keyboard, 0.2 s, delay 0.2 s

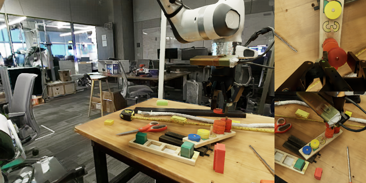R 275 192 564, -6 100 -6, -53 2 85, 35. Camera 298, -1 22 98, 100 3 0

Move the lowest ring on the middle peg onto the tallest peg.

> d4 f3 w3 x35
